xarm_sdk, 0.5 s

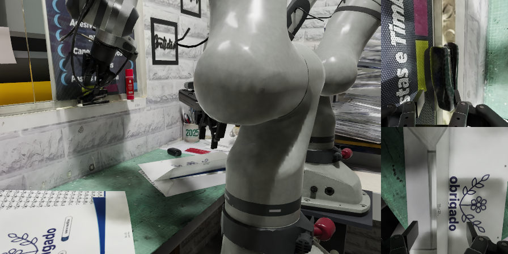R 315 -205 129, 18 -11 -98, 85 -48 21, 71. L 685 -63 307, 53 -3 -85, -85 3 -53, 48. Camera -121 631 372, 50 -84 -20, -86 -51 0
right.set_servo_cartesian([315.2, -205.4, 129.4, 168.0, 0.2, 60.3])
right.set_gripper_position(680)
left.set_servo_cartesian([685.1, -62.6, 306.7, -148.2, -0.4, -92.2])
left.set_gripper_position(459)

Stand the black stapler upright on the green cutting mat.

right.set_servo_cartesian([331.3, -213.6, 67.1, 168.4, 0.1, 60.0])
right.set_gripper_position(684)
left.set_servo_cartesian([690.1, -64.4, 280.1, -147.7, -0.2, -91.8])
left.set_gripper_position(465)
